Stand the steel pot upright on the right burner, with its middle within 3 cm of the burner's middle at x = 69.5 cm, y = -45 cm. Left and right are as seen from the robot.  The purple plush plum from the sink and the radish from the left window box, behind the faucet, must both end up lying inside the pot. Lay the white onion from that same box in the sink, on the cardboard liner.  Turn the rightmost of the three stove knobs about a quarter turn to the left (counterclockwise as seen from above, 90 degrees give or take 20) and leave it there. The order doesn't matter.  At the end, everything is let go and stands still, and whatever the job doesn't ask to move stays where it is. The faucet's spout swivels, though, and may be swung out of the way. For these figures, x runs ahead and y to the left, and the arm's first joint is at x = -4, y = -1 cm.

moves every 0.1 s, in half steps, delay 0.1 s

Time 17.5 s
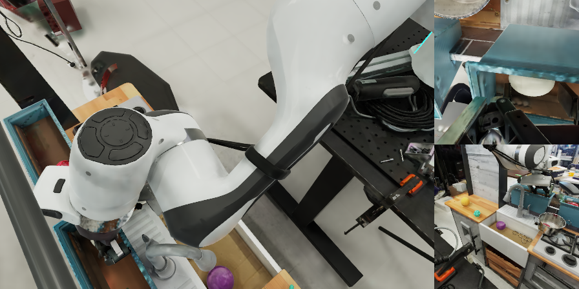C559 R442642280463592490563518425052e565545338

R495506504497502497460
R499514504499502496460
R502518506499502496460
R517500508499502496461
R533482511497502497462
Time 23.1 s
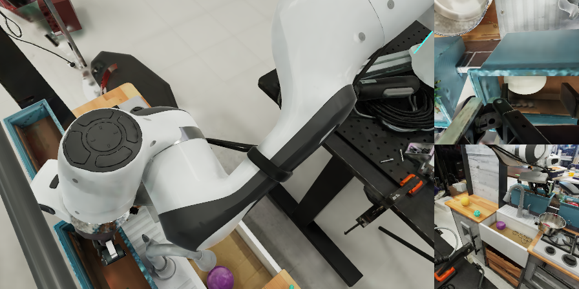C559 R443641282466594496552515416063e566545337

R488498495
R489488491
R491482490
R495486491
R500492494
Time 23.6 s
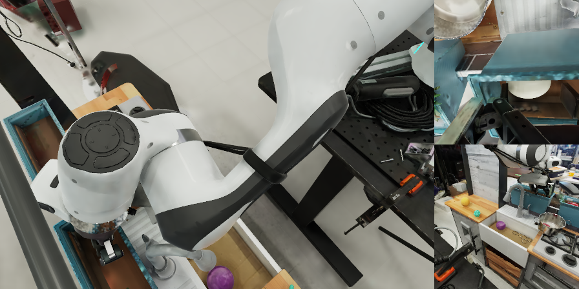C559 R442642282466594495549514414063e566549338

hold
R504504501
R503504503
R503502503
hold
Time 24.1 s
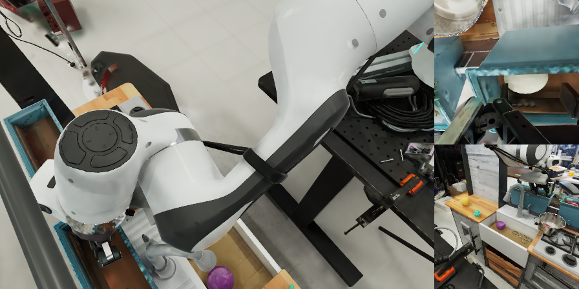C559 R442641281466594495549513414063e566549338

hold
hold
hold
hold
hold
R500496500
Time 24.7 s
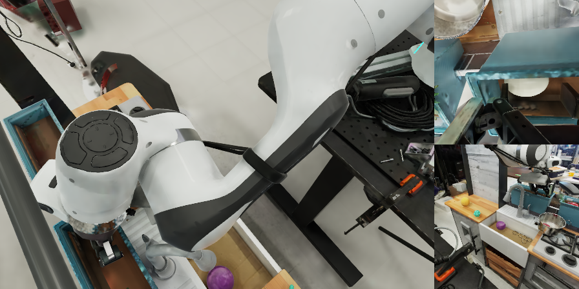C559 R442642282466594495549513414063e566549338

R499494498
R505496494
R511496488
R518498482
R524500476
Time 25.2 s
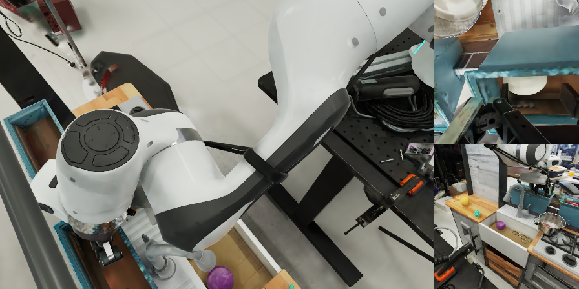C559 R442641281466594494549513414063e566547338

R528500473
R529500473
R527502478
R524502483
R516502491
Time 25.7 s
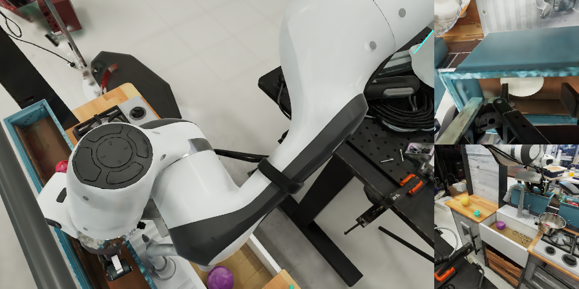C559 R447641275466594493551512415063e567544335

R508502500
R502502506
R498500507
R497500505
R497498505
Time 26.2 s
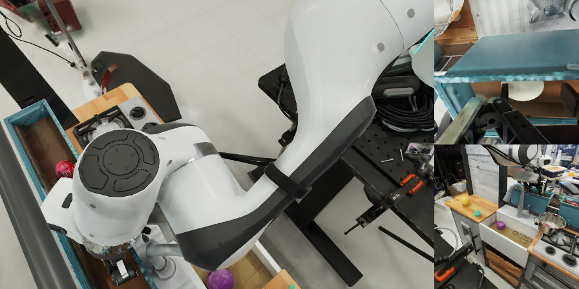C559 R449642274467594493551512415063e568543334

R495498506
R497498505
hold
hold
hold
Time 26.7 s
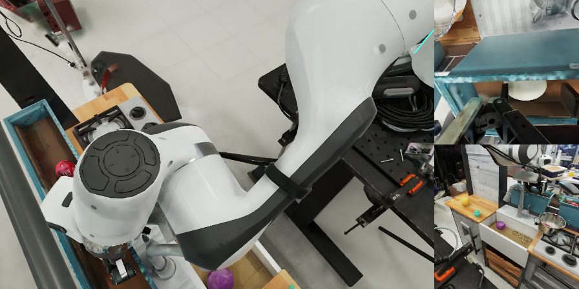C559 R448641275466594494549513414063e568542334

hold
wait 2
R497500503498496499500
R493500504493494498500
R492502507488490495500
R490502509486486494500
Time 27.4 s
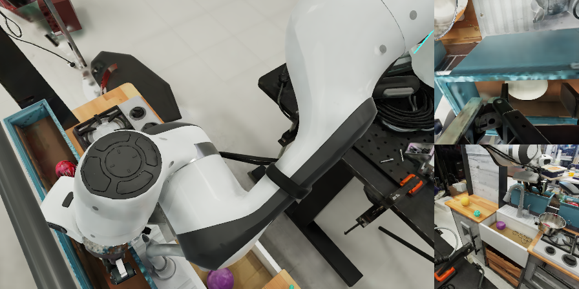C559 R448641275465594494550513414063e568542334

R492506507483484492500
R490508503483484492500
R494512495483486492500
R495514491484488494500
R496512487486490496500
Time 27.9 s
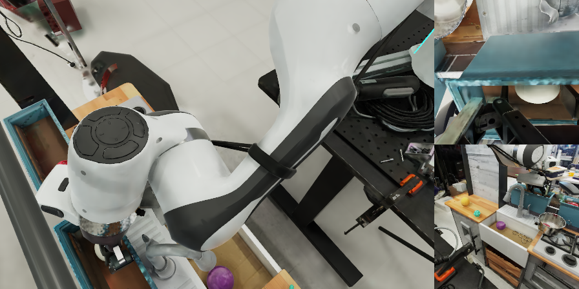C559 R446642278469594488555507417063e565542338

R494512487489492497500
R495512489489494499460
R493510490489494499460
R491510492489496499460
R492510494491496498460
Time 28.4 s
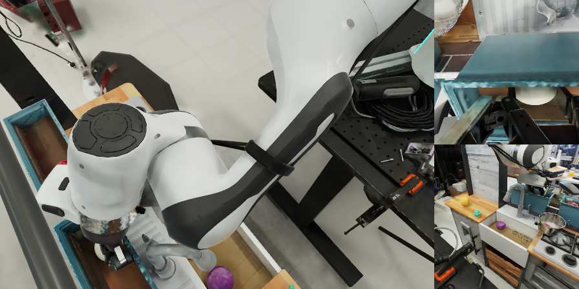C559 R447643277470594485557505418048e565543339

R493510496494496500460
R493510496496496499460
R504490501498498501460
R516470506
R526444511
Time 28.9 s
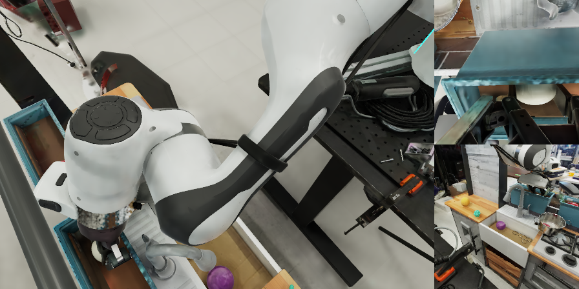C559 R446643276470593481558502419047e564543340

R534420517
R543410527502500493490
R552412535504502493490
R567426549505502490490
R580440560505502490490
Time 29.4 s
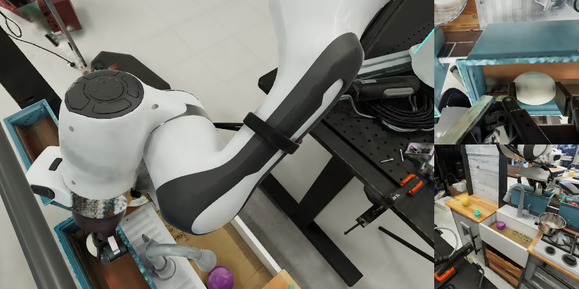C559 R447633278469593480558502419047e565532341

R589460568507504490490
R592472573507504490490
R601496573507504490490
R605514573507506490490
R610542570507506490490
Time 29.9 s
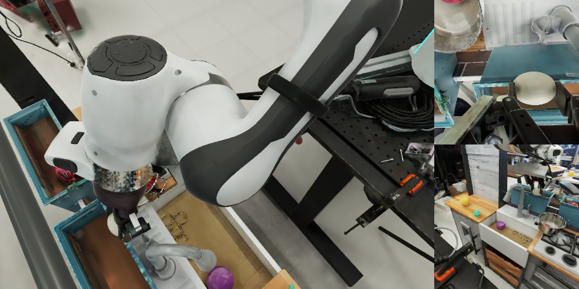C559 R457630286473595483557501418047e568517343

R613562567507506490490
R614590560507508490490
R614610554507508490490
R604628540508510491490
R589640528506510492490
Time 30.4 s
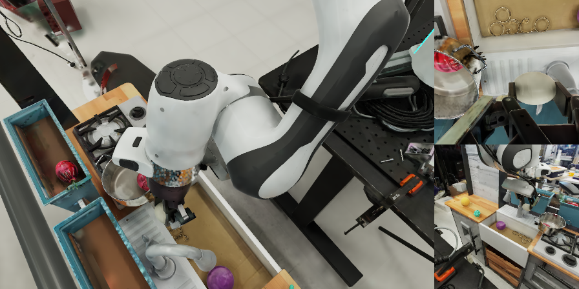C559 R475648296479597486555500416047e569515343

R573656514507510494490
R556666506507512494490
R539660499507512494490
R521650494505510496490
R502620493504508499490
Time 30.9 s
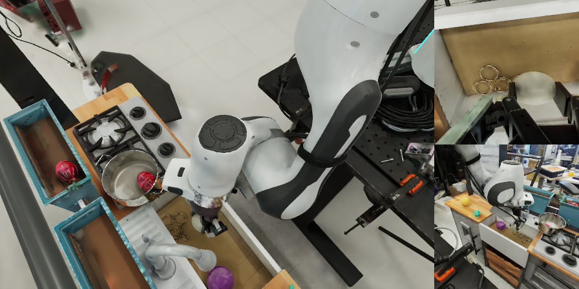C559 R490679298486598490552499415047e566529339

R490592495504508501490
R484560496505508503490
R485538498505506503490
R490516501504506501490
R497504505504506501490
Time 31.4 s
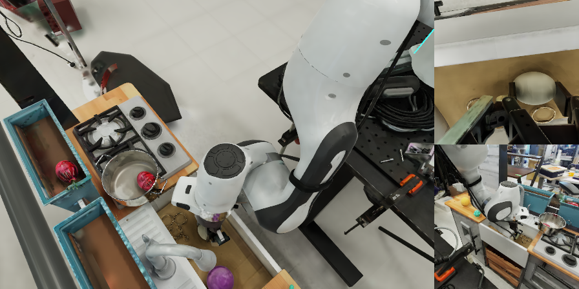C559 R492696298487599491551499414047e566545338

R498494507504506501490
R498490507504504501490
R497490505504504501490
R497490505504504501490
R497490505504504501490
R497490505504504501490
R497490505504504501490
R499490504
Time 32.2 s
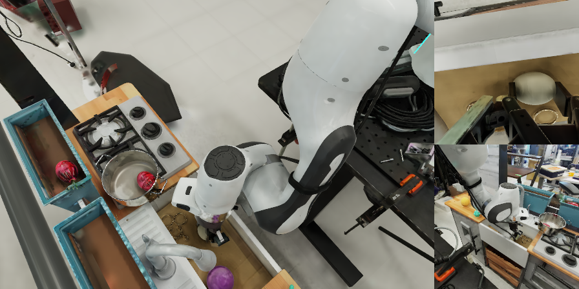C559 R492697298486599492550499414047e566547337

R501492502
R503492503
R503494503
R506496505
R506498505
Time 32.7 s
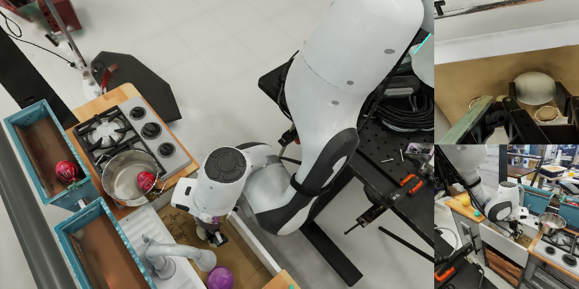C559 R491696298485599493549501413047e566546336

R507498504
R507500504
R505500503
hold
hold
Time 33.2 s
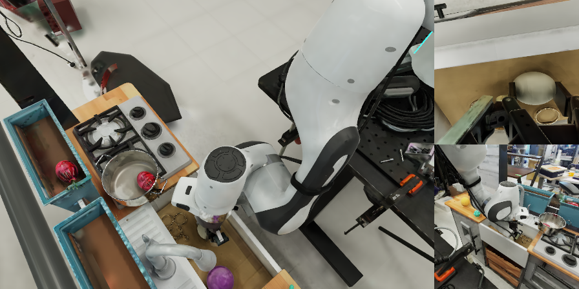C559 R492696299486599493549501413047e566546336

hold
hold
R499500498500500500514
R499498498500500500514
R499498498500500500514
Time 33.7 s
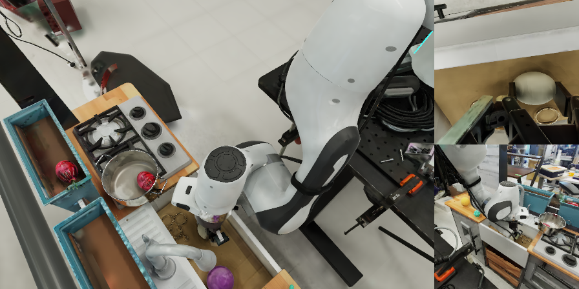C559 R492696299486599493549501413051e566545336

R499498498500500500507
R507480502
R514462506
R521440492494496502519
R524420476490494507519
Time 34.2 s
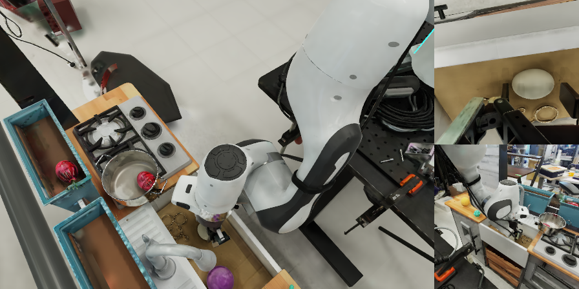C559 R492693299487599493549501413063e566543336

R536414444479488513516
R546414422472482519507
R549438404465478523500
R547460397464476525500
R532488403465478523500
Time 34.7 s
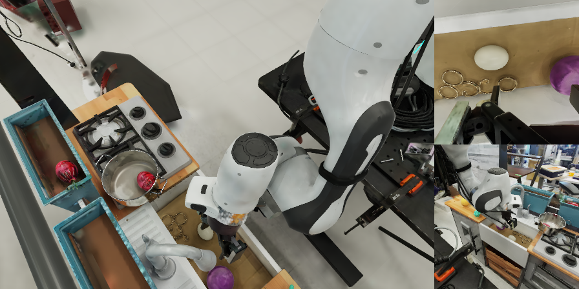C559 R499680285479595478555493417081e566532338

R518508413469480522500
R501526439478486519500
R491538463484492515500
R482534480489496512500
R477524486493498510500
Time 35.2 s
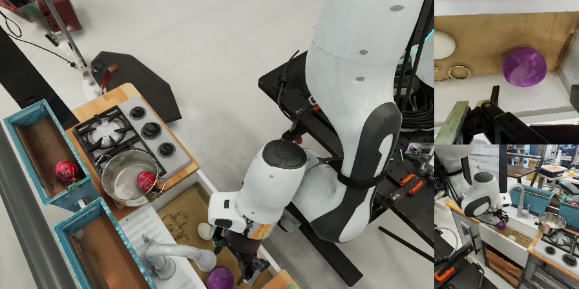C559 R506680272475590463564486424081e564536342

R472516491495500510500
R473510493496500509500
R475508493496500507500
R477508494496500507500
R482510497496500507500
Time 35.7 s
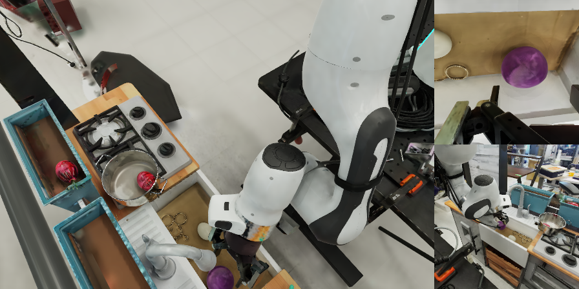C559 R504681271474589461564486425081e563539342

R489510499
R494508500
R496504499
R498498499
R499494498
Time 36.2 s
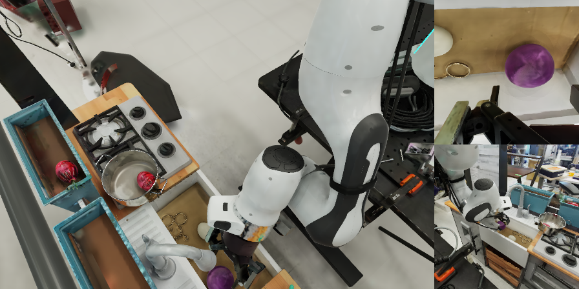C559 R502683270471587460565487425081e563542343

R502494499
R504496501
R503496503
R503498503
R504498505
R503498503
R503498503
R503498503
R503498503
R503498503
R503498503
R503498503
R501498504
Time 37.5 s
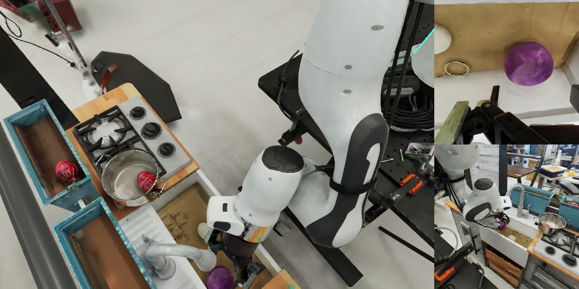C559 R502683270471587460565487425081e563542343

hold
hold
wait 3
R499518498502498499500
R498532494502496499500
R494552485
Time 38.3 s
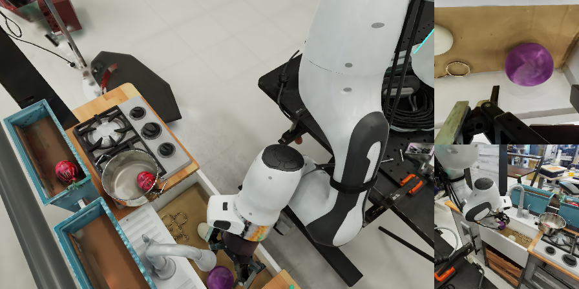C559 R503683271472587460565487425081e563542343

R487568477
R483576470
R480578466
R480568466497496505500
R479558471497496505500
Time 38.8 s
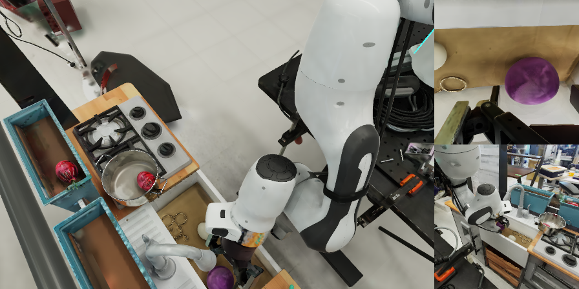C559 R503691269474588461565486426081e564549342

R480542475
R483530478
R486522481497498505460
R491518482497498503460
R493516483499498502460
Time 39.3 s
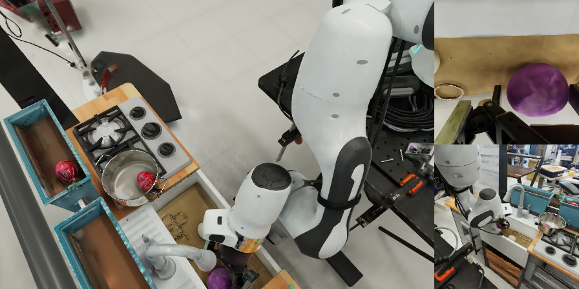C559 R501695268474588461566487426072e565555341

R495516483499498502460
R496516487499498502460
R497516490499500502460
R508494506498500501460
R521474521500502500460
